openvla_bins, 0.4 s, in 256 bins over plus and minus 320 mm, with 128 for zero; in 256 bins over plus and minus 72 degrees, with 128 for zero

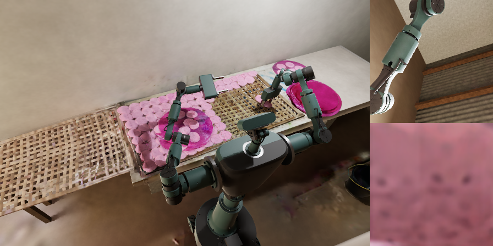R 604 -146 1610, -9 67 74, 86 -33 40, 65. L 244 -246 1358, 97 -20 12, -22 -93 28, 82. Camera 1182, 0 -65 -76

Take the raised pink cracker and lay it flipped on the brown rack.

133 127 129 129 132 124 188 128 128 128 128 128 128 245
